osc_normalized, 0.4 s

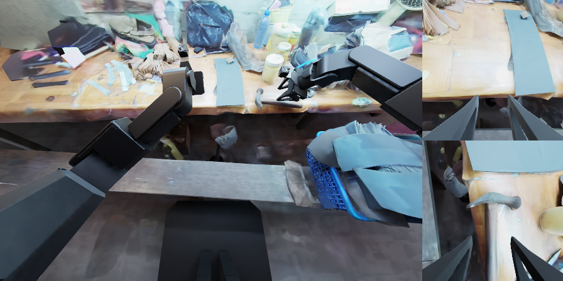R 662 -270 82, 36 38 -85, 93 -20 30, 51. L 645 85 130, 73 -13 -68, -4 -99 15, 39. Base. Camera 218 27 468, 49 -1 -87, -1 -100 1

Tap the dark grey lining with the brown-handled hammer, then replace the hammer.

[-0.010, -0.038, -0.006, -0.012, 0.004, -0.009, -0.04, -0.022, 0.006, -0.006, 0.001, -0.005, -0.002, 0.21, 0.000, 0.000, 0.000]
